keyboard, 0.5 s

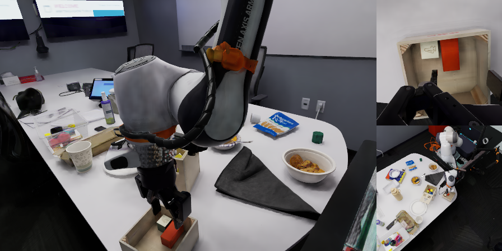R -78 388 351, 3 100 2, 78 -1 -63, 66. Camera 483, -3 42 91, 100 8 0

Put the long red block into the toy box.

> d1
